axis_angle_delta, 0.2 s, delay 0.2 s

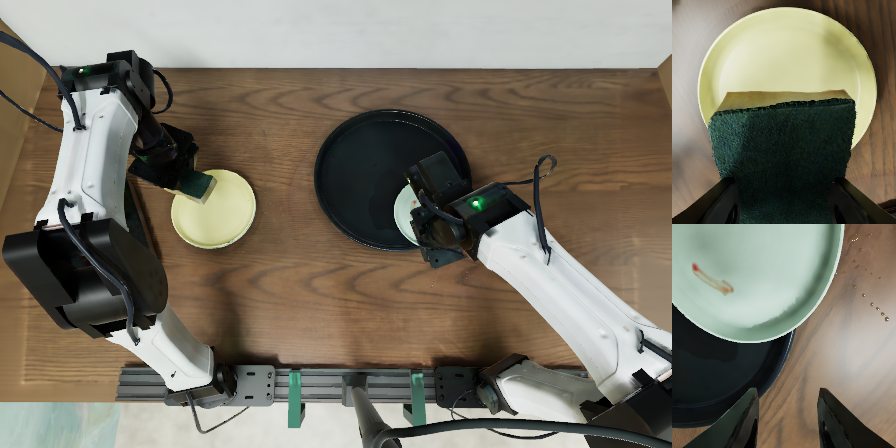R 258 -132 137, 18 -1 -98, -92 -35 -16, 29. L 365 324 167, -1 -1 -100, 92 -38 0, 41. Camera 63 36 787, 32 0 -95, 1 -100 0

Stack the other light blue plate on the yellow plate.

right position: -1.0 -5.1 -1.0; rotation: -0.30 0.03 -0.95 5.5; gripper: 3.0
left position: 0.0 0.0 0.0; rotation: 0.04 -1.00 0.00 0.1; gripper: 3.1
